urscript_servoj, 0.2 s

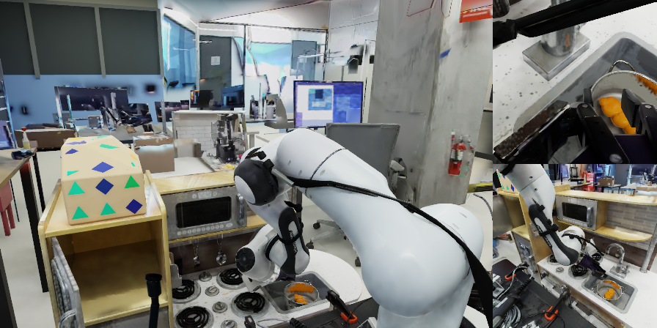R joints 22 66 -26 -98 -95 155 -29, 643 -119 52, 45 -65 -61, -75 -65 13, 36. Camera -313 407 787, 90 -35 -26, -36 -93 0
servoj([0.3866, 1.1468, -0.4485, -1.7172, -1.6518, 2.7058, -0.5027])
rq_move(152)

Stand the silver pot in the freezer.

servoj([0.3541, 1.2258, -0.4361, -1.6218, -1.6317, 2.7049, -0.5570])
